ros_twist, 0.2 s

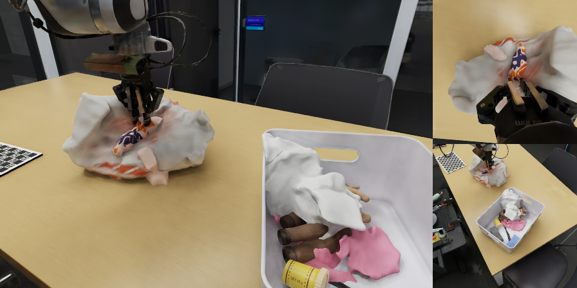R 607 250 115, -1 0 -100, -25 97 0, 25. Camera 155 -322 409, 72 52 -46, 59 -81 -1

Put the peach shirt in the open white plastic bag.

twist: {linear: {x: -0.001, y: -0.001, z: 0.011}, angular: {x: 0.00, y: -0.01, z: 0.00}}
gripper: {position: 0.000}
